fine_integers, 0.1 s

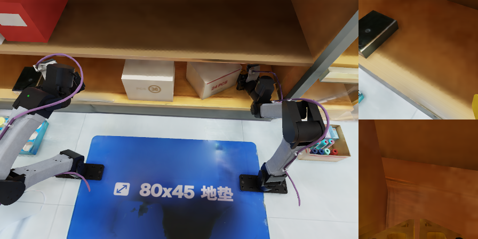R 482 -293 176, 92 38 -10, 38 -92 0, 0. L 258 431 299, 70 49 -51, 57 -82 -1, 92. Camera -195 -33 914, 47 2 -88, 7 -100 2
48224,-29300,17608,-21139,-4136,-19080,0,25766,43102,29894,-23873,-7333,-13507,9236

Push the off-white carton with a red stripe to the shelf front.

45794,-27958,18153,-21548,-3151,-19757,0,25765,43102,29886,-23874,-7336,-13505,9295
